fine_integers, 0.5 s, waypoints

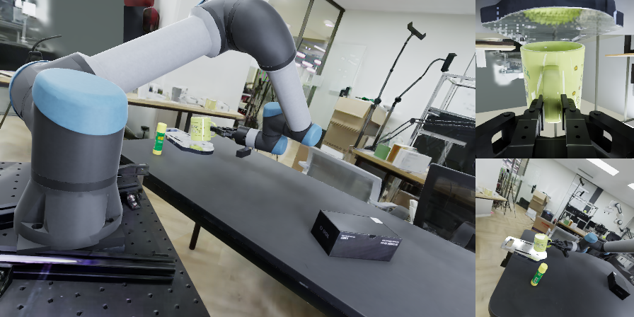R 540 500 93, -49 86 -12, -87 -50 0, 16. Camera -49 -440 349, 59 75 -30, 80 -53 27
54014,49994,9292,-16930,9819,14993,1582

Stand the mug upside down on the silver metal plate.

53934,50048,8239,-17016,9761,15049,8
